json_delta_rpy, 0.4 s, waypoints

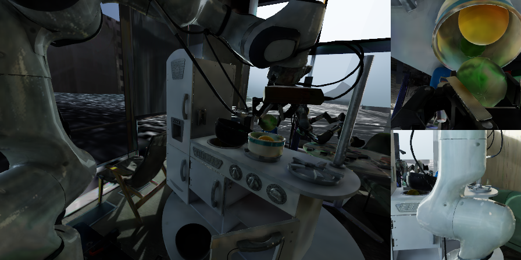R 543 -317 584, 48 14 -87, -28 96 1, 59. Camera -79 -352 687, 86 46 -24, 48 -88 4

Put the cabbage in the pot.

{"arm": {"position": {"x": 9.7, "y": 1.9, "z": -35.3}, "rotation": {"roll": -0.2, "pitch": -0.5, "yaw": -2.9}, "grip": 0.21}}
